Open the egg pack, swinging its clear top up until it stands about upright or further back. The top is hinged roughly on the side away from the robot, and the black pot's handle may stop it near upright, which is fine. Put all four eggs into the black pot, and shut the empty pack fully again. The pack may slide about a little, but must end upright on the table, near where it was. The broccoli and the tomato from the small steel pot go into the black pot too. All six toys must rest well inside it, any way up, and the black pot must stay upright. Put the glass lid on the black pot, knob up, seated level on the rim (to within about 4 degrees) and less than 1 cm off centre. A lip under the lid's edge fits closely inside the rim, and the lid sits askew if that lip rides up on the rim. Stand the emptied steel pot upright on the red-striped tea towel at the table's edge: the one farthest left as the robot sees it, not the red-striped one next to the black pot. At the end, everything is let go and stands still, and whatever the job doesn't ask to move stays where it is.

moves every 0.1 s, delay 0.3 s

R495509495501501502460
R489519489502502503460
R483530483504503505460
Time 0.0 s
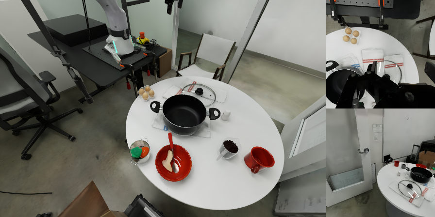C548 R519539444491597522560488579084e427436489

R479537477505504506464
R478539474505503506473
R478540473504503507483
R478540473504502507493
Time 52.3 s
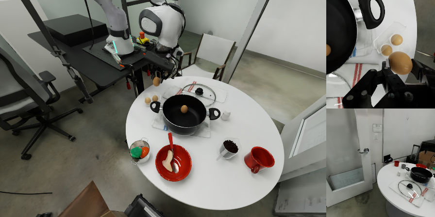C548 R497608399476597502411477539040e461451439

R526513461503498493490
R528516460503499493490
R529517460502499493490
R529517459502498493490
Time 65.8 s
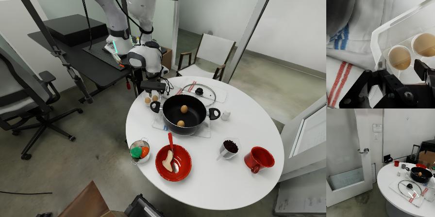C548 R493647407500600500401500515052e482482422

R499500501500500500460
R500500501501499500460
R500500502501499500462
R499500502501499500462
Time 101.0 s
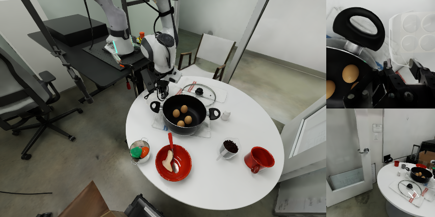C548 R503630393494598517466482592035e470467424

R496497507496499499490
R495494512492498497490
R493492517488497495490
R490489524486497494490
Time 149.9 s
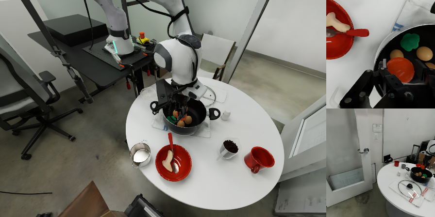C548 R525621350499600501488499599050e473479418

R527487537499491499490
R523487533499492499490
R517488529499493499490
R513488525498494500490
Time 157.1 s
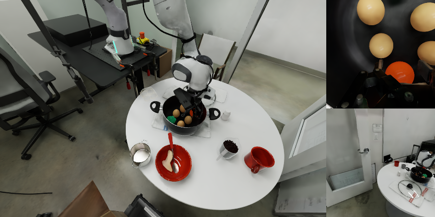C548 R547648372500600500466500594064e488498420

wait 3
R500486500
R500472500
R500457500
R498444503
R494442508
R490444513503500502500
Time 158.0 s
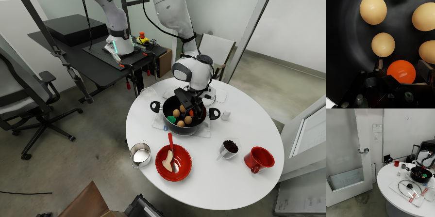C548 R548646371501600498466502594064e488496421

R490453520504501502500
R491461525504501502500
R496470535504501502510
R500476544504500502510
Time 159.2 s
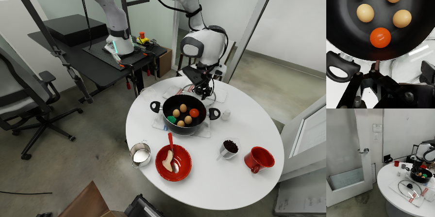C548 R558625389500600499466501594074e489478432

R508490546
R509491547
R509492547
R508493544
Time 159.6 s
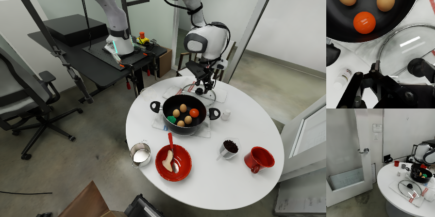C548 R564626402500600499466501594074e493477437

R506498539
R503503532
R498503520
R495509511
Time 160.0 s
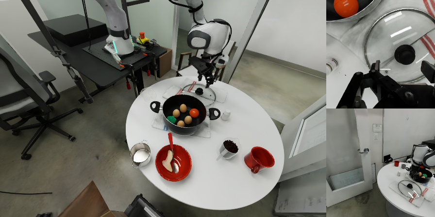C548 R570626415500600500466500594074e497477442

R494513505
R494515503
R495513503
R497512502
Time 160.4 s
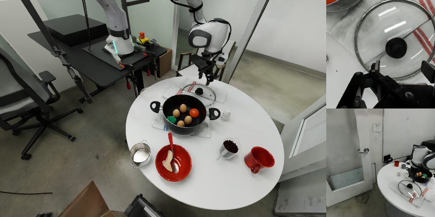C548 R572628421500600500466500594074e499477445

R499510502
R500509501
R501509500
R501510500
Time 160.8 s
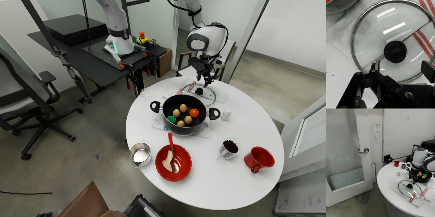C548 R570632422500600500467500594074e500480445

R501508500
R501506500
R501503500
hold
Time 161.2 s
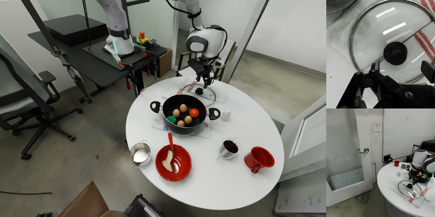C548 R570634422500600500467500594074e501482444

hold
hold
hold
hold
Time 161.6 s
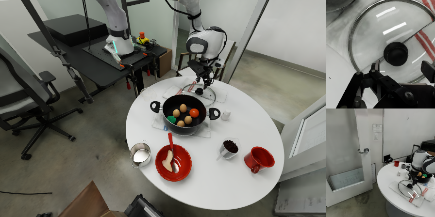C548 R570635422500600500467500594074e501483444

R500509500
R500516499
R501519499
R501520499
R502518499
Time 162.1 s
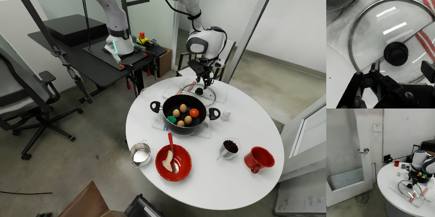C548 R570636422500600500466500594074e502483445

R502515499
R502513499
R502510499
R502509499
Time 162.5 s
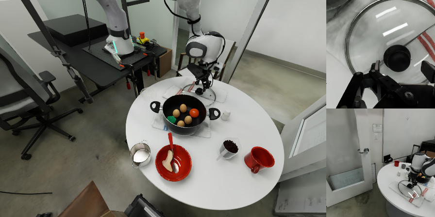C548 R570642422500600500466500594074e503487444

R502509499
R502508499
R502506499
R501503499
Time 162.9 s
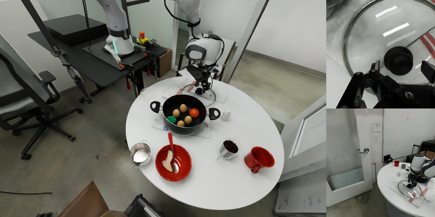C548 R570645422500600500466500594074e504490444

hold
hold
R501500500500500500460
R501500500500500500460
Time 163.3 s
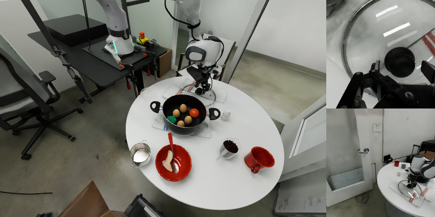C548 R570646422500600500466500594074e505491443

R500500500500500500460
R500501500500500500460
R500501500500500500460
R499501500500500500460
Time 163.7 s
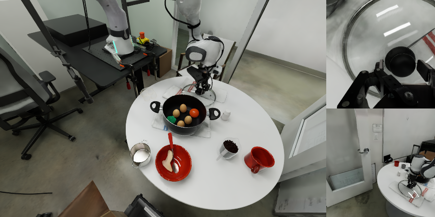C548 R571646422500600500466500594056e505492443

R499501500500500500460
R499501500500500500460
hold
hold
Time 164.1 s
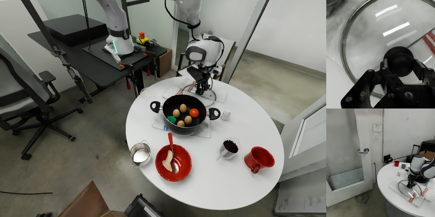C548 R571646422500600500466500594046e505491444

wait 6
R500488500
R500475500
R500460500
R499445500
R498429501
R495418503
R492414505
R489431507
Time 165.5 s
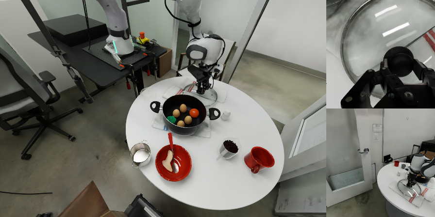C548 R572642421501600499466501594046e504489444

R487433508
R485440506502501502490
R484441502503501502490
R480447494503500501490
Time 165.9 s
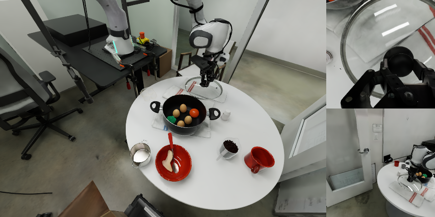C548 R574626420502600498466503594046e499477446

R477453488504500500490
R471464479505499500490
R467472473506498500490
R467478472506498499490
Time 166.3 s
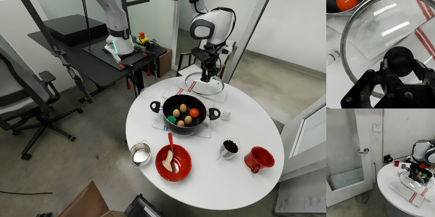C548 R572615417501600497468503595046e494470446

R468481471505497499490
R470481471505497498490
R474481474505497498490
R476481473505497497490
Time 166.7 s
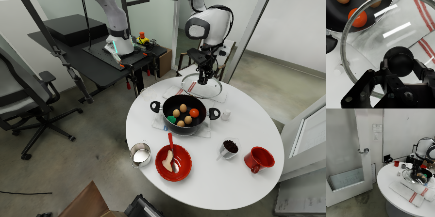C548 R563613406501600500469501595046e488467442

R476482472505497497490
R477483473505497497490
R477485472505497498490
R478487471506497498490
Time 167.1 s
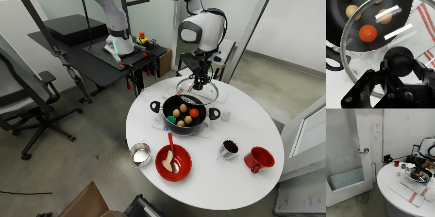C548 R555613395502600502469499595046e483467436

R481487472506497497490
R484488470506497497490
R487488471506497497490
R490487474505497497490
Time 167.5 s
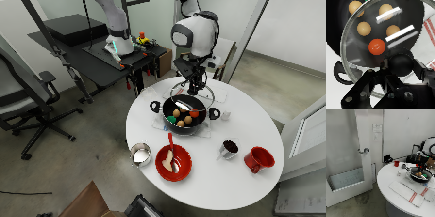C548 R546613384503600504469497595046e478467431

R494487478505497497490
R500486487505497497490
R502486491505497497490
R503485493504497497490
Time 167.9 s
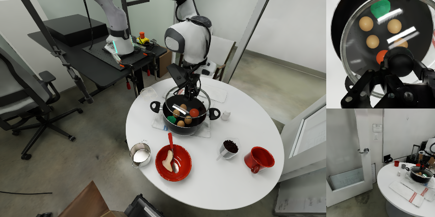C548 R538614374504600506469495595046e474469426

R503485493504497497490
R502484493504497497490
R502484493504497497490
R503484495504497497490
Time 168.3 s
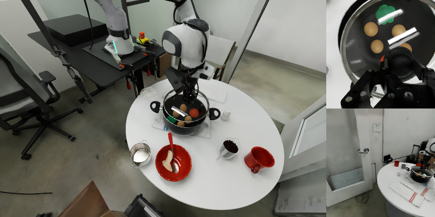C548 R536615370505600507469495595046e472470423

R503484495504497497490
R503484496504497497490
R504484497504497497490
R506484499504497498490
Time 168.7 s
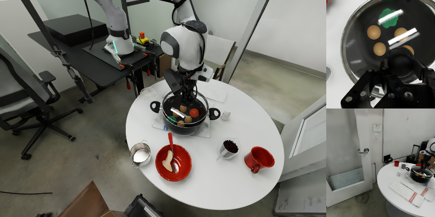C548 R534615367505600508469494595046e471471422

R507484501504497498490
R508483502503497498490
R508483502503497497490
R507483502503497497490
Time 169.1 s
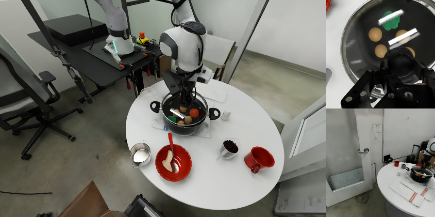C548 R533615366505600508469494595046e470472421

R505484502503498498490
R501487501
R499491501
R498494502
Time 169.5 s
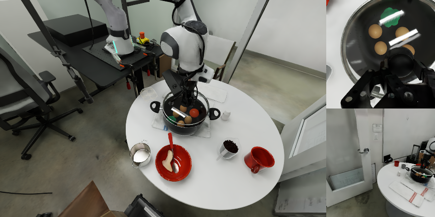C548 R535614366507599510467493594046e470472421

R498498503
R498500503
R498501503
R498501503
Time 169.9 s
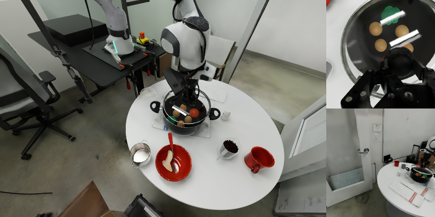C548 R536611366507599512466492594046e469471421

R498501502
hold
hold
hold
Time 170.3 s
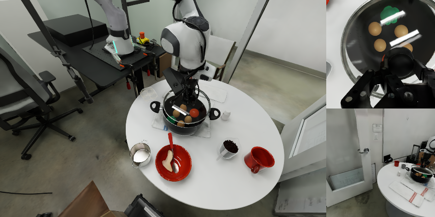C548 R536611366507599512466491594046e469470421

hold
hold
hold
hold
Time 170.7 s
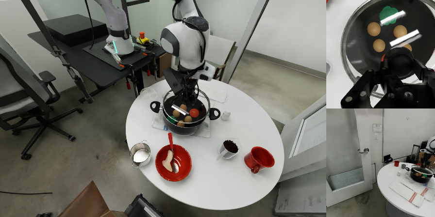C548 R535611367507599512466491594046e469470422

hold
R500504499
R500507499
R499510498
R499513498
R500515497
R501518497
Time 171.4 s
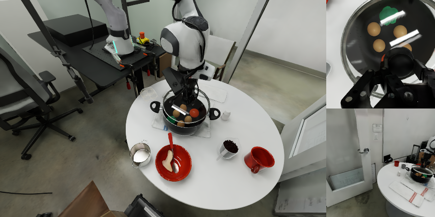C548 R535611367507599512466491594046e469470422

R502519497
R502520497
R502518495499499500490
R502516493
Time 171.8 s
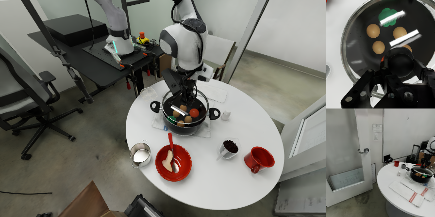C548 R534613367507599512467491594046e469471421

R501513491498499501490
R501512490497498501490
R502512490496498502490
R503512492496498502490
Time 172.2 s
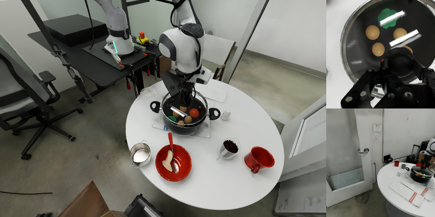C548 R533616367507599512467491594046e469472420

R504513494496498503490
R505514496496498503490
R505515497495499503490
R505515497495500504490
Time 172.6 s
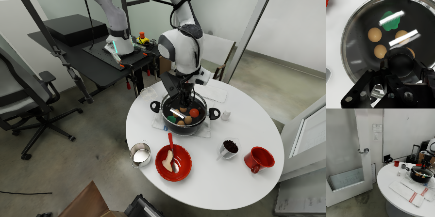C548 R533617366507599510467493594046e470472420

R504515498495500504490
R503515498495500504490
R503515498495500504490
R502515498495500504490
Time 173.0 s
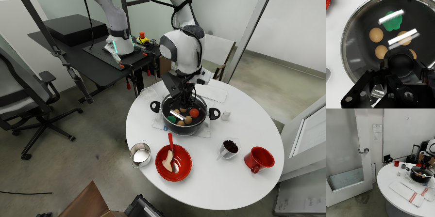C548 R533618366505600507466495594046e472473421

R502515498495500504490
R502515498495501503490
R502514498496501503490
R501513497497500502490
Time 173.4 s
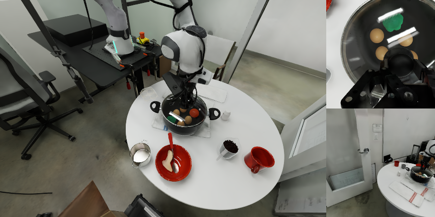C548 R534619366503600504466497594046e474473423

R501512497498500502490
R501512497
R501512497
R501511497
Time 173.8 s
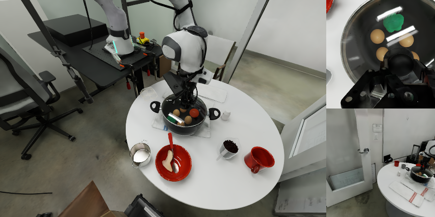C548 R534620366501600501466499594046e476473424

R501510497
R501509497
R500508497
R500508498
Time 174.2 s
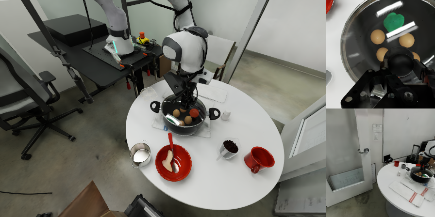C548 R534621366500600500467500594046e477474424

R500504498
R500501498
R500498498
R500495498
R500492498
R500488499
R502482500503500498490
R502475501507500496490
R503468503510500494490
R503462504513499492490
R502465504511498494490
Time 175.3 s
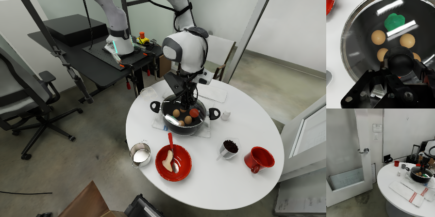C548 R534621366500600500467500594046e476474423

R502470505508498495490
R503476507505498497490
R504480509504498498490
R504481510504498498490
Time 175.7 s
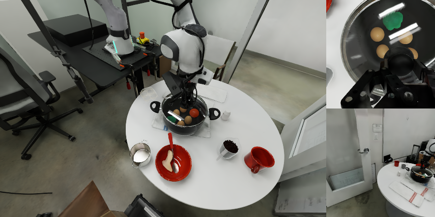C548 R534617365505600507468495595046e471473421

R503482509504498498490
R502483507503498499490
R499486504
R497492502
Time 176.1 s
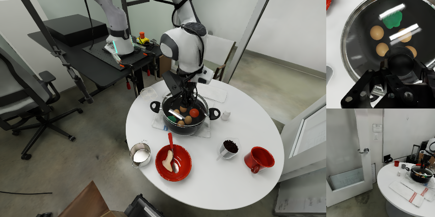C548 R535615365507599509468494594046e470472421

R497498502
R497502503
R498504502
R500503501
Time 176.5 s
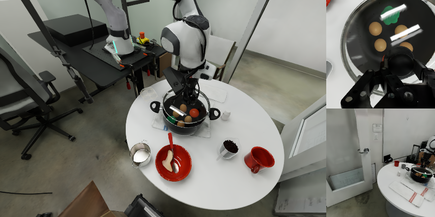C548 R536610366507599511466492594046e469470422

R502501499
R502500498
R502500498
R502504497
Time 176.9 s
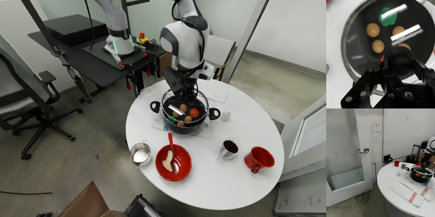C548 R534611367507599512466491594046e469470422

R502507496
R502510495
R502513495
R502517494
R501519493
R501520492
R501520490
R501518488
R501515487
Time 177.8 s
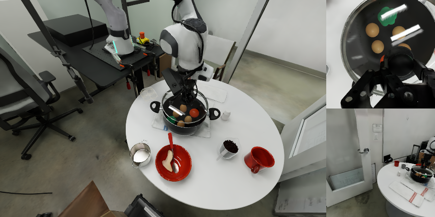C548 R534613368507599512466491594046e469471422

R501513486497500500490
R501512485497500501490
R501512486496499501490
R501512488496499502490
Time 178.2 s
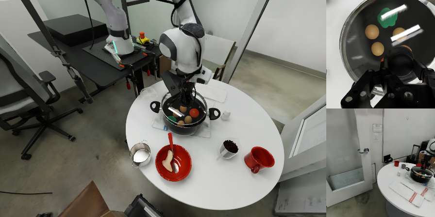C548 R534616367507599512467491594046e469472420

R502513489495499503490
R503514491495499503490
R504515493494499504490
R505515494494500504490
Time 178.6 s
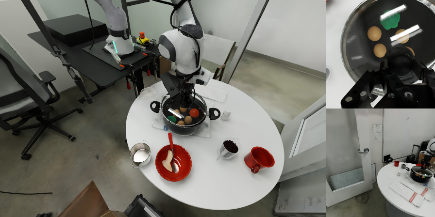C548 R533617366507599511467492594046e469473420

R504514494494501504490
R504514495494501504490
R503513495494502504490
R502513495494502504490
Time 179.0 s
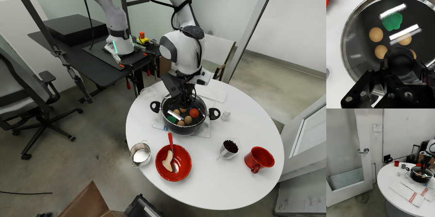C548 R533618366506600508465495594046e471473421

R501513495494502504490
R501513496494501504490
R501512496495501503490
R500511496496501503490
